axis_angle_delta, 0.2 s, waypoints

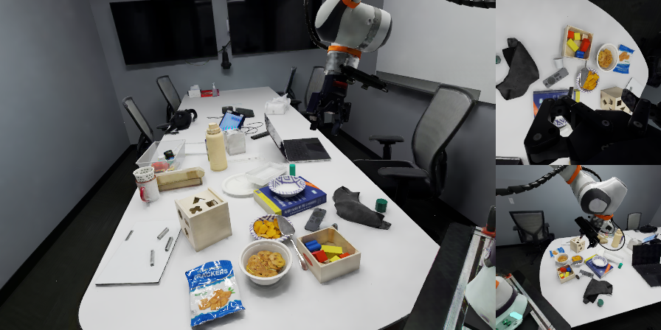R 468 -127 356, 2 39 -92, 28 88 38, 88. Camera 91 546 618, 66 -62 -42, -71 -70 -9

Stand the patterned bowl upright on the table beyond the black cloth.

position: 7.3 -4.6 -7.1; rotation: 0.86 -0.39 -0.32 12.6
